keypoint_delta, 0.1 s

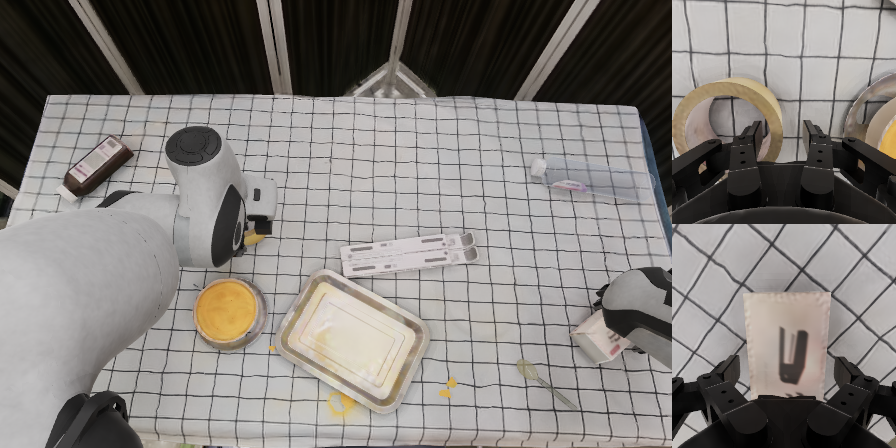R 528 812 110, 0 100 -2, 58 -2 -81, 85. L -175 805 278, -1 100 -3, 0 -3 -100, 38. Camera 858, 1 93 36, 100 -1 0

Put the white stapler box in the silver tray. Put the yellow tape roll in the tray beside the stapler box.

R505506503521498471476501536 L500510509502501542502498467
